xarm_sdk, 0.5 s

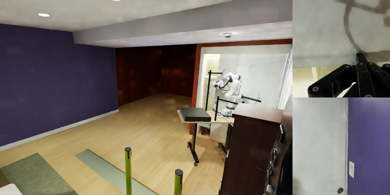R 626 41 476, 90 -41 -12, -11 5 -99, 0. Camera -2634 1396 1067, 96 5 -26, 5 -100 0
arm.set_servo_cartesian([625.8, 41.0, 475.5, -96.9, -0.1, -114.3])
arm.set_gripper_position(1)

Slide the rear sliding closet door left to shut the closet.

arm.set_servo_cartesian([685.5, 53.6, 475.8, -98.1, 0.1, -116.8])
arm.set_gripper_position(0)
